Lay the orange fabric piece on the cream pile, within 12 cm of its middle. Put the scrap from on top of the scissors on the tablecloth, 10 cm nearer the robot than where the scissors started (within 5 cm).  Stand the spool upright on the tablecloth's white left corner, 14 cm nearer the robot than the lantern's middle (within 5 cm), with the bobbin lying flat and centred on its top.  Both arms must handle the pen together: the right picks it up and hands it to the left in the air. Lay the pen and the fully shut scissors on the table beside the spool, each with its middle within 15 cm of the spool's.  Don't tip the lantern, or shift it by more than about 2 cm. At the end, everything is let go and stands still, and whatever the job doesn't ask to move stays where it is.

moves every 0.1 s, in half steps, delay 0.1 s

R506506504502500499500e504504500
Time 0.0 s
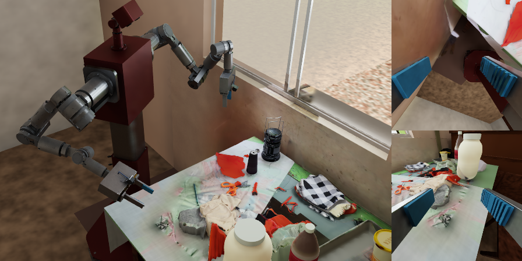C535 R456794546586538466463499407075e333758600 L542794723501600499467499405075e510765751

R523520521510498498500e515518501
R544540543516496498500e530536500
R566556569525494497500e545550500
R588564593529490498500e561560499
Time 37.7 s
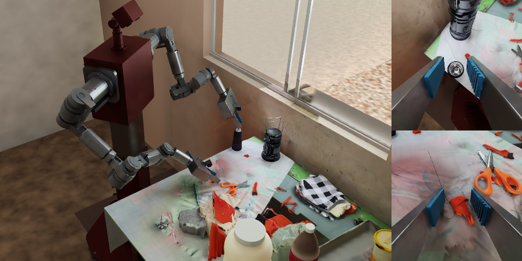C535 R526836624570569518531493405041e440765557 L556802683548587488476500403033e493778732

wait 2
R501488502
R500476500
R500482500
R500482500
R500474500
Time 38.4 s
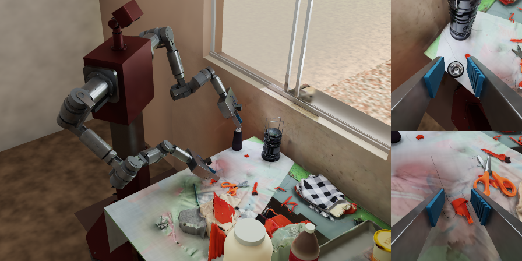C535 R525833624570569518531493405041e441764556 L556802683548587488476500403033e493778732

R500480500
R501492497e492508501
Re490512502
hold
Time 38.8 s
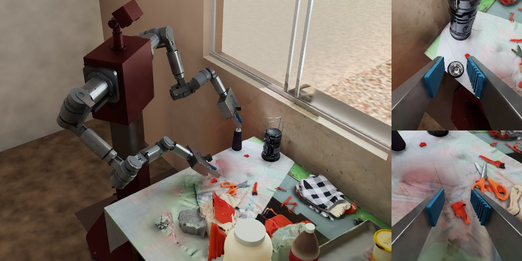C535 R525829624570569518531493405041e441763555 L556802683548587488476500403033e493778732

hold
hold
R511504496499500503500e503498503
R538510482500498504500e507496508
R568512466502500506500e511494511
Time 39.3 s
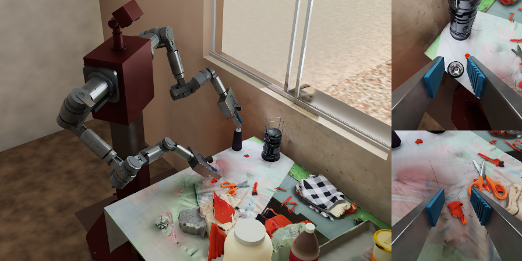C535 R528830622569570517532493405041e441763556 L556802683548587488476500403033e493778732

R587504457506502504500e515492518
R589494452511504500500e513492519
R578488456512506498500e512494515
R549490471508504499500e509496512
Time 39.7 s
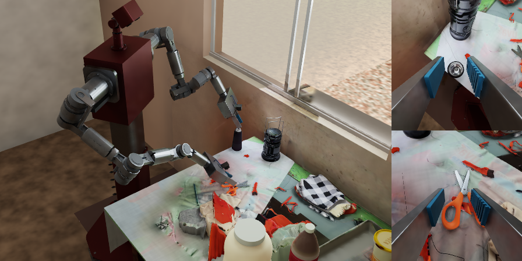C535 R545831612568571520530498405041e443762559 L556802683548587488476500403033e493778732

R517496489e504498505
R504498499
hold
hold
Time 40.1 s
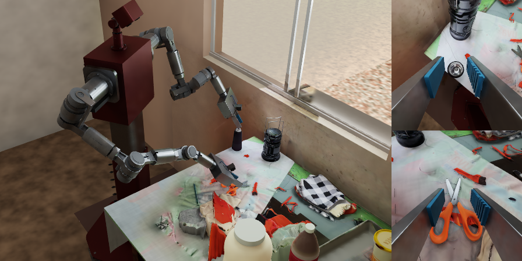C535 R549830610568570521529500404041e444761560 L556802683548587488476500403033e493778732

hold
R499512503
R501522504
R501516504
R500514504
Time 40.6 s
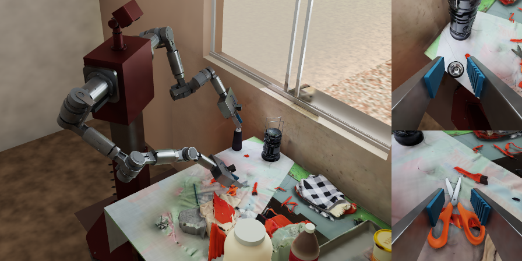C535 R550832610568570521529500404041e444762561 L556802683548587488476500403033e493778732

R499518503
R499514503
R500512500
R500514500
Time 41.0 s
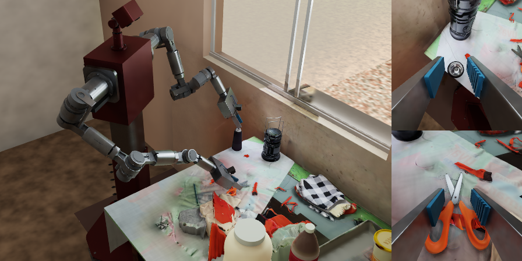C535 R550835611569570521529500404041e444763563 L556802683548587488476500403033e493778732

R498508501e493510509
R500502500500500500495
R500500500500500500495
R501500502500500500489
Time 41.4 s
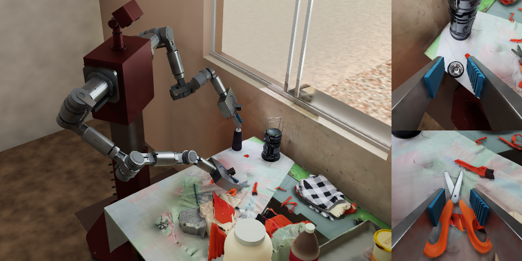C535 R550836611569570521529500404038e443764565 L556802683548587488476500403033e493778732

R500502500500500500489
R498500501500500500489
R500500500500500500489
R500500500500500500489
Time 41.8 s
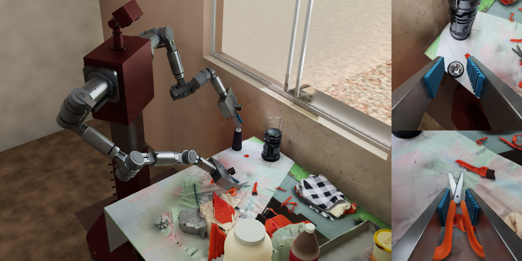C535 R550836611569570521530500404022e443764565 L556802683548587488476500403033e493778732

R500500500500500500489
R500500500500500500491
R500500500500500500492
R500500500500500500495
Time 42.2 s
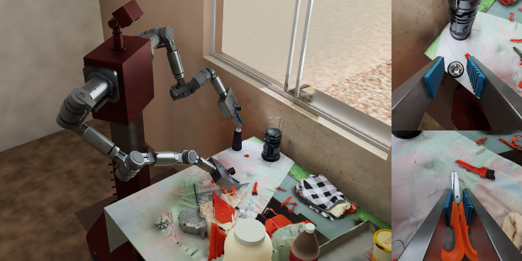C535 R550836611569570521530500404015e443764565 L556802683548587488476500403033e493778732

R500500500500500500495
R500488500500500500505
R500476500
R500480500
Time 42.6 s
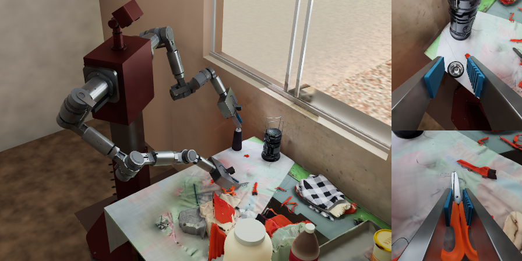C535 R549834612568570522530500405015e443764564 L556802683548587488476500403033e493778732

R501482497
R500476500
R501480497
R501492497
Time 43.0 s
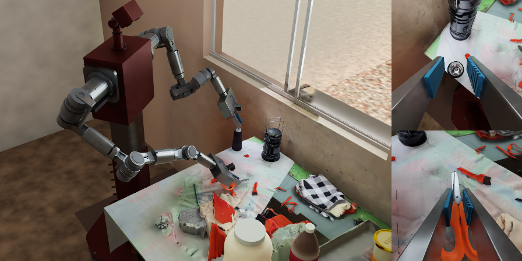C535 R549830612568570522530500405015e444763562 L556802683548587488476500403033e493778732

hold
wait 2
R494502534500496500500e503500514
R477506617503482501500e516496548
R454506698503466501500e526490582
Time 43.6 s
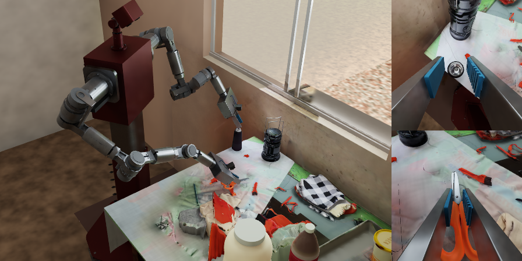C535 R548831617567570523532500405015e445762565 L556802683548587488476500403033e493778732

R435502727500460500500e526484599
R430496703499464498500e518482594
R450492636499476498500e509486565
R479496553499490498500e503494526
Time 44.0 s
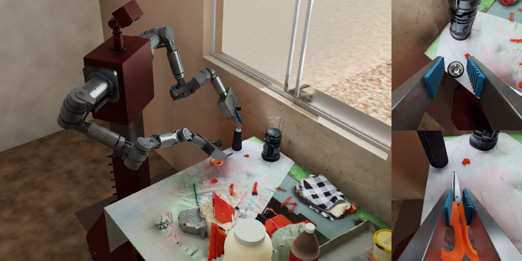C535 R536830660559570541556501417015e449760582 L556802683548587488476500403033e493778732

R496500508
hold
hold
hold
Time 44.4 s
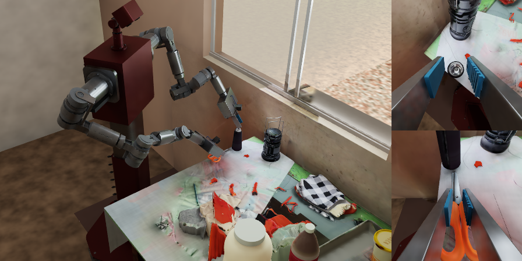C535 R534830664558569542558501418015e449759585 L556802683548587488476500403033e493778732

R502510499
R504520499
R502514499
R500514500
R499518498
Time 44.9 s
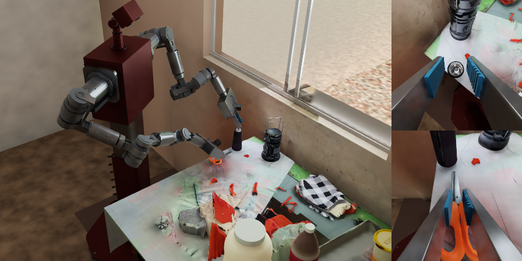C535 R535833663559569541557500418015e449760586 L556802683548587488476500403033e493778732

R499512498
R500510500
R499512503
R499508503500500500515
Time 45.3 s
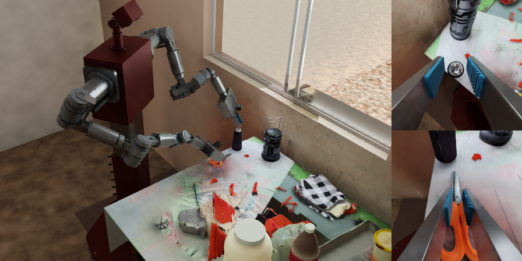C535 R536836662559569541557500418015e448761587 L556802683548587488476500403033e493778732

R500502500500500500515
R500500500500500500505
hold
hold
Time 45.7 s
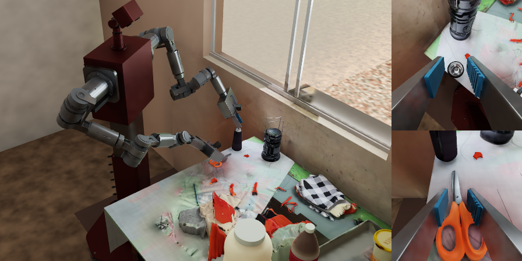C535 R535836663559569541557500418030e448761588 L556802683548587488476500403033e493778732

hold
R500488500
R500476500
R501480497
R501478497
R501474497
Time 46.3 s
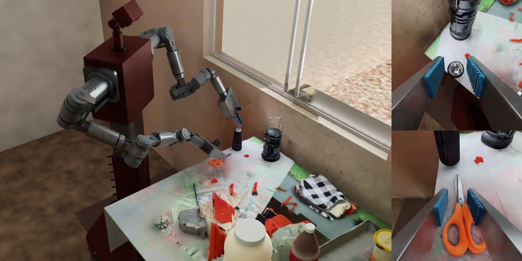C535 R534833664558569542558500419030e449760586 L556802683548587488476500403033e493778732

R502478499
R502490499
hold
hold
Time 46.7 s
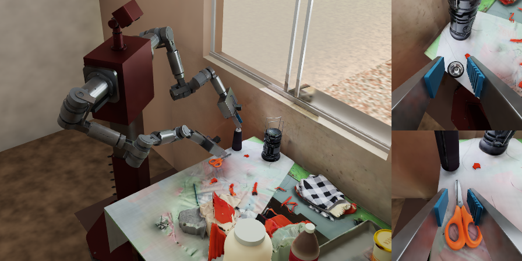C535 R535829664559569542558500419030e450758584 L556802683548587488476500403033e493778732

hold
R504498499e502498499
R513488500502498495500e502498495
R525472499504494488500e502498489
R535458498506492483500e502498482
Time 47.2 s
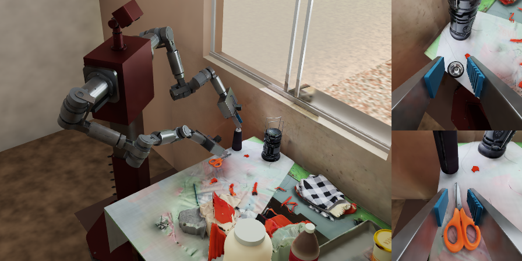C535 R537826664560566544559500420030e450758582 L556802683548587488476500403033e493778732

R543448495507490478500e504496477
R543440495505486475500e505494475
R537434495505482473500e504494471
R528432494504476471500e503492467
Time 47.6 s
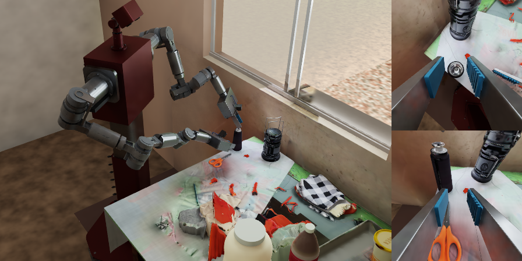C535 R545815663566554552566493425030e451757578 L556802683548587488476500403033e493778732

R516436492500472472500e503492463
R502446493497468475500e503488463
R489458487494466479500e501488461
R472476481489464483500e499488458
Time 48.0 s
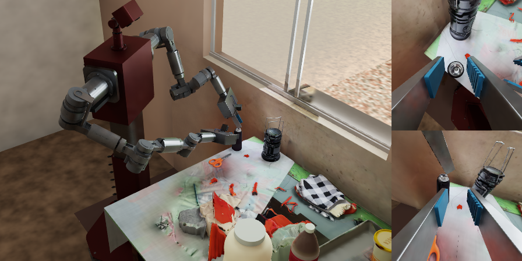C535 R547802662562541567578479441030e452755570 L556802683548587488476500403033e493778732

R459496470484462487500e499488458
R448514457478460493500e497486458
R440534443474462499500e497484458
R434550424469464503500e495484457
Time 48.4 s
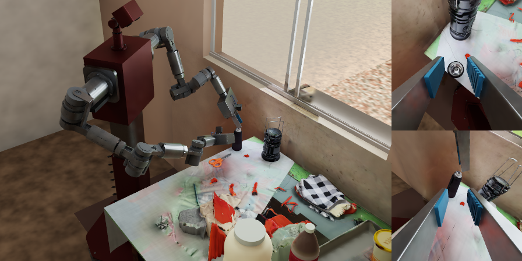C535 R538802655544546577589467469030e451752561 L556802683548587488476500403033e493778732

R431560411467468510500e494484460
R431566395464472513500e495484463
R433566382461478517500e493484464
R434562373463482520500e492484467
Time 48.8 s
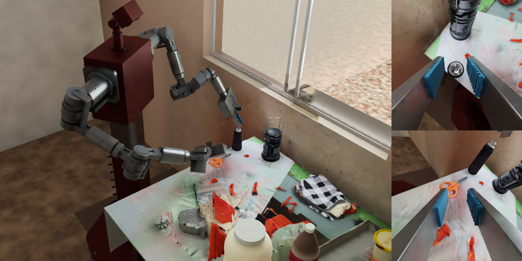C535 R520817631519571568596472502030e450748552 L556802683548587488476500403033e493778732

R437554370465486521500e493486470
R440546373465490521500e492486473
R447536381469492520500e494488477
R457524395474496516500e493490481
